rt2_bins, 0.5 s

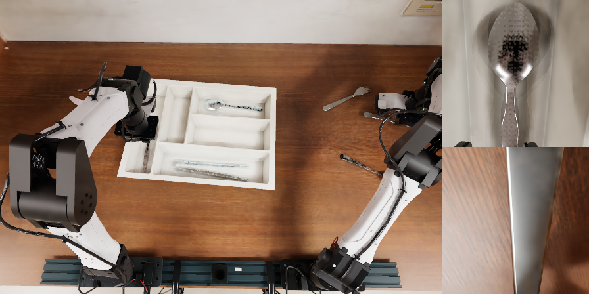R 435 -540 32, 2 -9 -100, 96 -28 5, 9. L 348 227 71, 4 8 -100, -7 -99 -8, 22. Camera 15 2 801, 39 1 -92, 1 -100 0

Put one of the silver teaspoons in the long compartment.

0 122 173 172 128 128 130 255 126 147 146 126 128 139 194
